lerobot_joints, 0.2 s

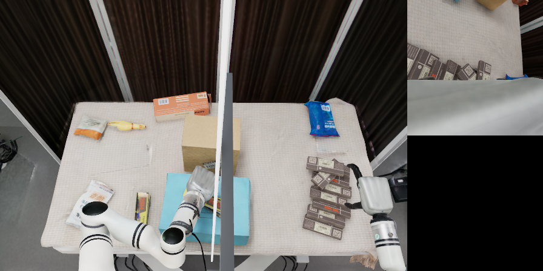R joints 8 -62 5 -91 -86 83 -5, 365 -401 202, 48 51 -71, 83 1 56, 106, tips -24 62 142, -31 155 142, -31 76 88, -43 78 70, -59 76 60. L joints -56 -110 -44 -127 7 96 118, 340 34 161, -3 -9 -100, 92 -38 1, 60, tips 0 83 130, 17 130 150, 19 75 87, 34 77 76, 49 78 63. Camera -33 17 1200, 49 2 -87, 3 -100 -1
{"right_j1.pos": 7.8, "right_j2.pos": -62.1, "right_j3.pos": 5.3, "right_j4.pos": -91.0, "right_j5.pos": -85.6, "right_j6.pos": 83.2, "right_j7.pos": -5.1, "right_grip.pos": 100, "right_thumb_x.pos": -24.3, "right_thumb_y.pos": 62.2, "right_thumb_z.pos": 142.1, "right_index_x.pos": -31.1, "right_index_y.pos": 155.1, "right_index_z.pos": 141.9, "right_middle_x.pos": -30.7, "right_middle_y.pos": 75.9, "right_middle_z.pos": 88.4, "right_ring_x.pos": -42.9, "right_ring_y.pos": 78.0, "right_ring_z.pos": 69.9, "right_little_x.pos": -58.9, "right_little_y.pos": 75.9, "right_little_z.pos": 60.5, "left_j1.pos": -55.6, "left_j2.pos": -109.8, "left_j3.pos": -44.3, "left_j4.pos": -126.9, "left_j5.pos": 6.8, "left_j6.pos": 95.8, "left_j7.pos": 117.8, "left_grip.pos": 57, "left_thumb_x.pos": 0.3, "left_thumb_y.pos": 83.1, "left_thumb_z.pos": 129.8, "left_index_x.pos": 16.6, "left_index_y.pos": 129.8, "left_index_z.pos": 149.9, "left_middle_x.pos": 19.3, "left_middle_y.pos": 75.4, "left_middle_z.pos": 86.8, "left_ring_x.pos": 33.9, "left_ring_y.pos": 76.7, "left_ring_z.pos": 75.5, "left_little_x.pos": 49.0, "left_little_y.pos": 78.5, "left_little_z.pos": 62.9}

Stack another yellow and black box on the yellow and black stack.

{"right_j1.pos": 7.8, "right_j2.pos": -62.1, "right_j3.pos": 5.3, "right_j4.pos": -91.0, "right_j5.pos": -85.6, "right_j6.pos": 83.2, "right_j7.pos": -5.1, "right_grip.pos": 100, "right_thumb_x.pos": -24.3, "right_thumb_y.pos": 62.2, "right_thumb_z.pos": 142.1, "right_index_x.pos": -31.1, "right_index_y.pos": 155.1, "right_index_z.pos": 141.9, "right_middle_x.pos": -30.7, "right_middle_y.pos": 75.9, "right_middle_z.pos": 88.4, "right_ring_x.pos": -42.9, "right_ring_y.pos": 78.0, "right_ring_z.pos": 69.9, "right_little_x.pos": -58.9, "right_little_y.pos": 75.9, "right_little_z.pos": 60.5, "left_j1.pos": -56.6, "left_j2.pos": -111.7, "left_j3.pos": -44.1, "left_j4.pos": -126.2, "left_j5.pos": 7.9, "left_j6.pos": 98.1, "left_j7.pos": 117.4, "left_grip.pos": 64, "left_thumb_x.pos": 0.3, "left_thumb_y.pos": 83.4, "left_thumb_z.pos": 129.4, "left_index_x.pos": 16.7, "left_index_y.pos": 129.3, "left_index_z.pos": 149.8, "left_middle_x.pos": 19.3, "left_middle_y.pos": 75.4, "left_middle_z.pos": 86.8, "left_ring_x.pos": 33.9, "left_ring_y.pos": 76.7, "left_ring_z.pos": 75.5, "left_little_x.pos": 49.0, "left_little_y.pos": 78.5, "left_little_z.pos": 62.9}
